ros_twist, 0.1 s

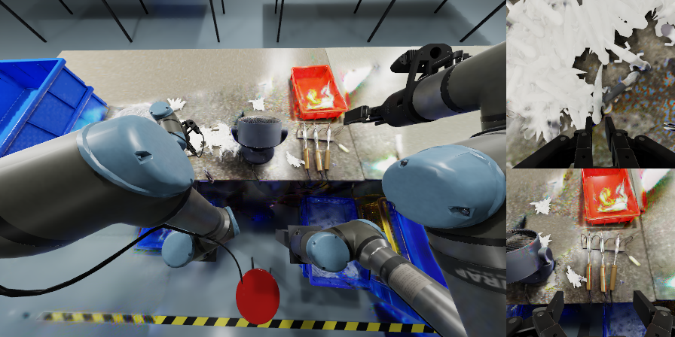R 369 -315 415, 46 -1 -89, 0 -100 1, 87. L 467 359 43, 0 0 -100, -69 -72 0, 20. Camera 77 -6 758, 37 2 -93, 2 -100 -1

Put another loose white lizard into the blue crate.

right_twist: {linear: {x: 0.000, y: 0.000, z: 0.000}, angular: {x: 0.00, y: 0.00, z: 0.00}}
right_gripper: {position: 0.087}
left_twist: {linear: {x: 0.003, y: 0.001, z: -0.048}, angular: {x: 0.00, y: 0.00, z: 0.00}}
left_gripper: {position: 0.020}
